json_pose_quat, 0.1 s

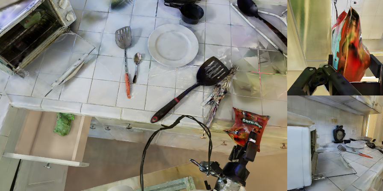R 174 -443 33, 76 -66 0, 0 0 100, 62. Camera 150 -62 755, 33 -8 -94, -23 -97 0
{"arm": {"position": [0.174, -0.443, 0.033], "rotation": [0.643, 0.643, 0.295, 0.292], "gripper": 0.062}}

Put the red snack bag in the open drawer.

{"arm": {"position": [0.175, -0.443, 0.033], "rotation": [0.642, 0.644, 0.297, 0.292], "gripper": 0.061}}
